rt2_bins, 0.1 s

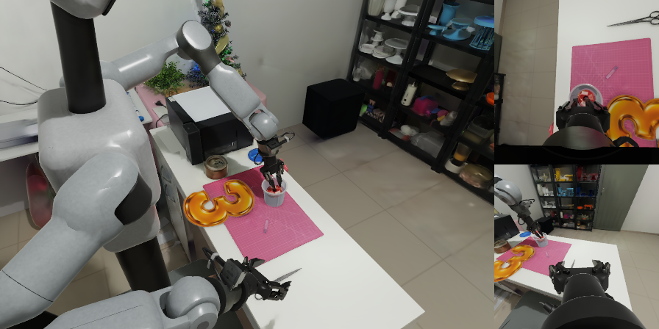R 297 -322 188, 78 25 -58, 31 -95 1, 89. L 540 47 72, 19 -17 -97, -98 -3 -18, 24. Camera 20 -681 926, 36 68 -64, 88 -47 0

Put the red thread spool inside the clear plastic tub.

0 128 128 128 128 128 128 0 128 128 125 128 128 128 255
